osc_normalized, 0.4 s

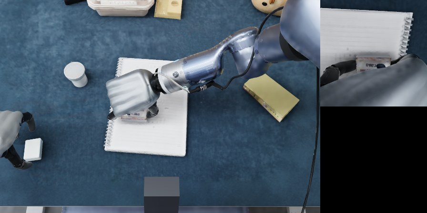R 336 67 29, 0 1 -100, 0 100 1, 55, tips 14 79 126, 15 124 150, -9 77 97, -18 85 78, -40 99 85. L 238 293 41, 4 -26 -96, 99 13 0, 72, tips -18 77 124, -7 140 142, 9 86 83, 29 82 78, 45 94 67. Camera -2 1 705, 46 1 -89, 3 -100 1

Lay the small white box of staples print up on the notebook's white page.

[-0.003, 0.001, 0.015, 0.000, 0.000, 0.000, -0.59, 0.007, -0.030, 0.036, 0.016, 0.036, 0.007, 0.000, 0.000, 0.000, 0.000, 0.000, 0.000, 0.000, 0.000, 0.000, -0.002, 0.014, -0.094, 0.000, 0.000, 0.000, -0.33, 0.000, 0.000, 0.000, 0.000, 0.000, 0.000, 0.000, 0.000, 0.000, 0.000, 0.000, 0.000, 0.000, 0.000, 0.000]
